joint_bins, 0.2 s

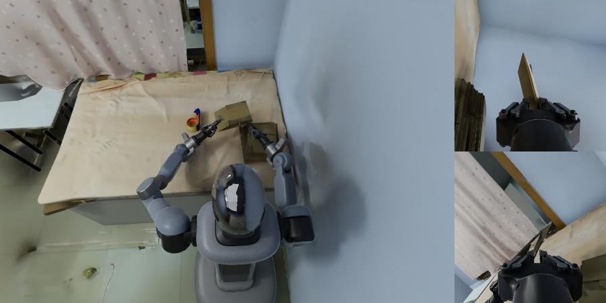R joints -56 83 33 106 51 -37 -8, 608 -116 220, 86 50 -7, 34 -66 -67, 11. L joints 15 -61 34 -49 -132 41 48, 663 40 186, 47 -82 32, -10 31 95, 21. Camera -165 28 1300, 49 -1 -87, -5 -100 -1

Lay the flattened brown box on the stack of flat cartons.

128 128 128 128 128 128 128 29 115 126 152 142 120 129 143 3
